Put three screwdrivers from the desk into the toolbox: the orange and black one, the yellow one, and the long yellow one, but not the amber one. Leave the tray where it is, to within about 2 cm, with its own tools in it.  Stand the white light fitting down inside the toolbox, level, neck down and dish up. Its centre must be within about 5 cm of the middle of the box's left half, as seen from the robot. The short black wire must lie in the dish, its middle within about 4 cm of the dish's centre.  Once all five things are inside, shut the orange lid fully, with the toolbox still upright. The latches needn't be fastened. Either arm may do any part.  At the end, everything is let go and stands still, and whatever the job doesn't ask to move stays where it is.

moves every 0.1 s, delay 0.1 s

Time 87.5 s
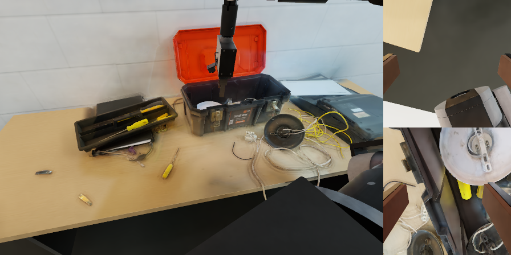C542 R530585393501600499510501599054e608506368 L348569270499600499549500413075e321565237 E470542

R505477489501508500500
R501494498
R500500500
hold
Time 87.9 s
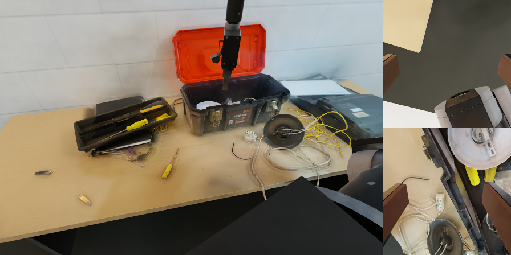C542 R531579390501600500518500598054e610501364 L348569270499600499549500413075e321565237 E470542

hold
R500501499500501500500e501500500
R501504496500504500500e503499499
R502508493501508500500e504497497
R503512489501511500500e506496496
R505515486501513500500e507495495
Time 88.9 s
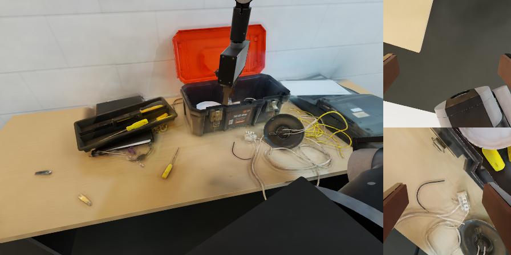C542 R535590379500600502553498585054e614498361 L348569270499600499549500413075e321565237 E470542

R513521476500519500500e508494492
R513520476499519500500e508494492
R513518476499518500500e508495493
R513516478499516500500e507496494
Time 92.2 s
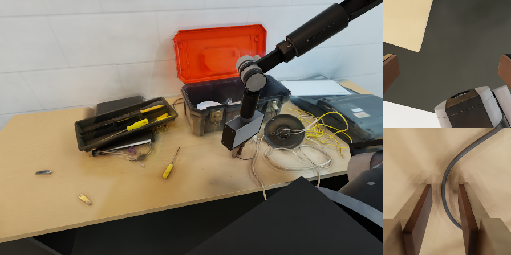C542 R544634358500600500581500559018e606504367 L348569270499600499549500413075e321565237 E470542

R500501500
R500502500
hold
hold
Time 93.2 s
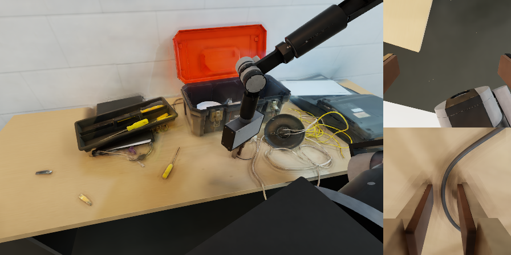C542 R544635358500600500581500559017e605504368 L348569270499600499549500413075e321565237 E470542

hold
R500501500
R500502500
R500500500
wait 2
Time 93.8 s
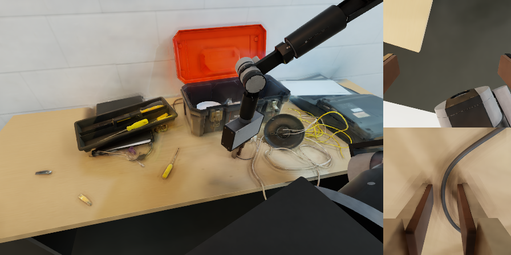C542 R543635358500600500581500559017e605504368 L348569270499600499549500413075e321565237 E470542

hold
R500500500500500500483
R500500500500500500483
R499499500
hold
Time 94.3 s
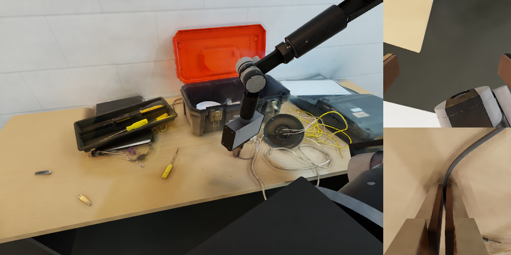C542 R544635358500600500581500559002e605504368 L348569270499600499549500413075e321565237 E470542

hold
hold
R494498498
R489497496
R487498496
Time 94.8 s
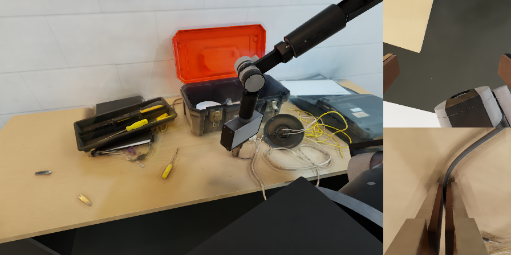C542 R541634357500600500581500559002e604503367 L348569270499600499549500413075e321565237 E470542

R490499497
R495479501500501500498
R498459504500503500498
R495453509500506501498
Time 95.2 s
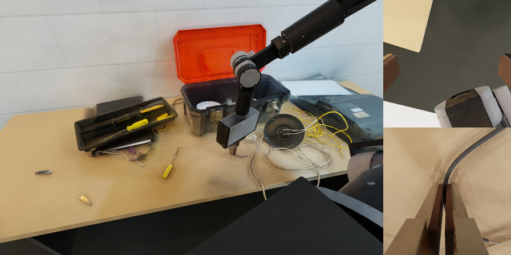C542 R539625357501600500582499558002e605500365 L348569270499600499550500413075e321565237 E470542

R494454512500508501498
R494454512501508500498
R494454512501508500498
R494454512500508501498
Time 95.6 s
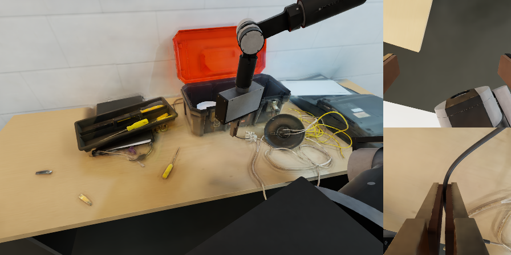C542 R537606362501600500588499547003e611494358 L348569270499600499549500413075e321565237 E470542

R494454512500508501498
R494454512500508501498
R494455512500507500498
R496474507501504500498
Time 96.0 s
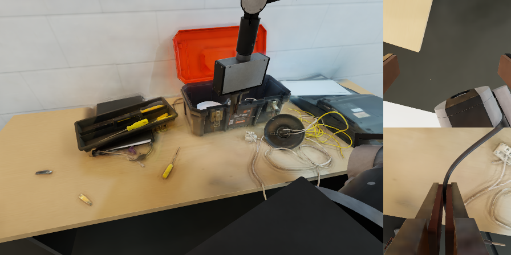C542 R535585367501600500593500536002e614490353 L348569270499600499549500413075e321565237 E470542

R498494502
hold
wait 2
R496501505e496502503
R487504521499501501498e487507511
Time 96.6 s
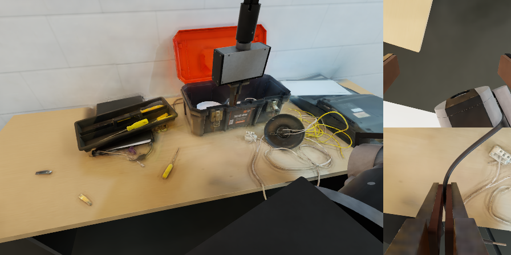C542 R534584369500600501594500535002e612490353 L348569270499600499549500413075e321565237 E470542

R478509539e476513520
R473516553e467520526
R472522560499501500498e463526529
R475527560500502500498e463529528
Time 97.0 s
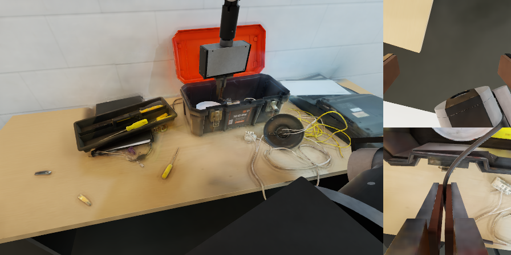C542 R523590390499600500594501535002e601497362 L348569270499600499549500413075e321565237 E470542

R481528554e467529524
R487525541500501499498e473525519
R493517525e482517511
R497507509e492507505
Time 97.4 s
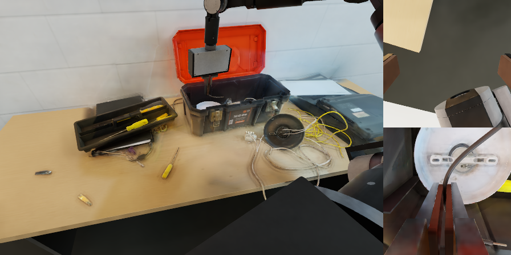C542 R517599408500600500594500533002e591506370 L348569269499600499550500413075e321565237 E470542

R499502501
hold
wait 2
R500506500
R501512500
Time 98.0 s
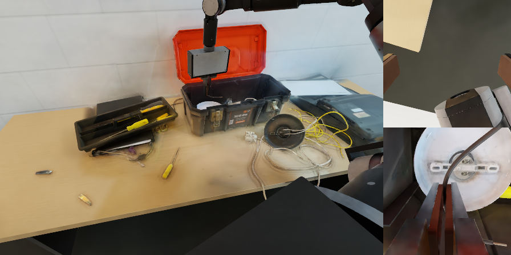C542 R517601408500600500594500533002e590508371 L348569270499600499549500413075e321565237 E470542

R501514500
R501514500
R501514499
R501515499
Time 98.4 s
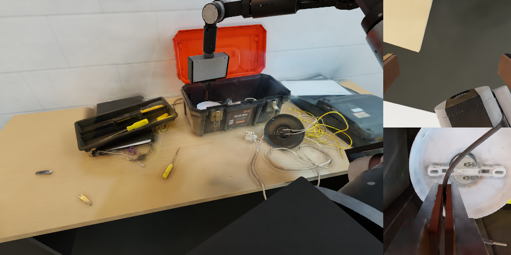C542 R517607408500600500594500533002e590509372 L348569270499600499549500413075e321565237 E470542

R501511500
R501510500
R501513500
R501514500
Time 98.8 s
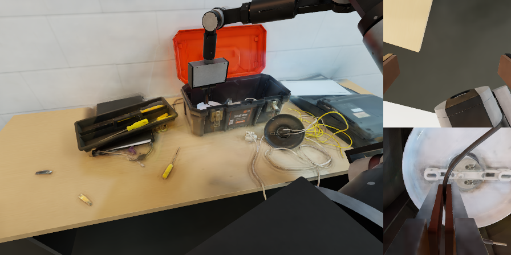C542 R518612408499600500594500533002e589511373 L348569270499600499549500413075e321565237 E470542

R501514499
R501515499
R501515500
R501510500
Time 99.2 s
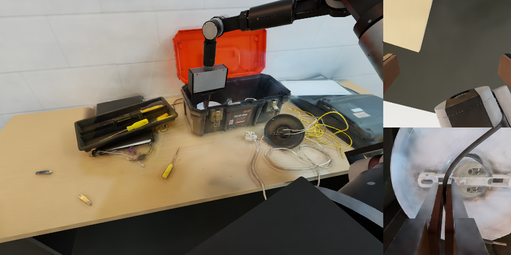C542 R518618408500600500594500533002e589514375 L348569270499600499549500413075e321565237 E470542

R501507500
R500507500
R500504500500500499514
R500501500500500499512
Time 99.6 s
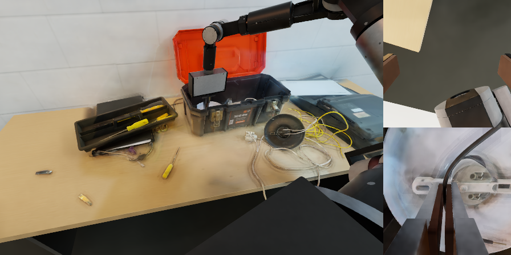C542 R518620408500600500594500533012e589515375 L348569270499600499549500413075e321565237 E470542

R500501500500500500505
hold
hold
hold
